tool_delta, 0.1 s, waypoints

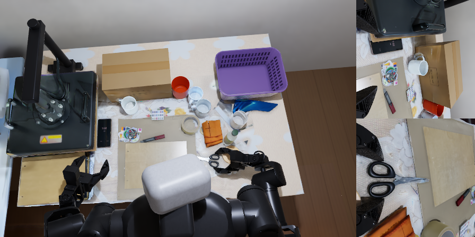R 179 1286 168, -70 71 10, 14 0 99, 70. L -363 1081 158, 15 59 79, 98 -1 -18, 92. Camera 1296, -1 96 29, 100 1 0

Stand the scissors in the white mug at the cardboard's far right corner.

R530501471500499500459
